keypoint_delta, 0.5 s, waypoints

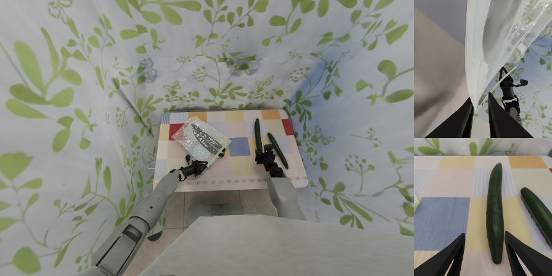R 333 878 327, -6 54 84, 100 1 6, 54. L -18 916 250, 87 27 42, 12 -93 34, 19. Base. Camera 961, -1 90 43, 100 1 0

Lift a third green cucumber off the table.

R507498505505502503515501496 L501500501496519496500484509 B500500500
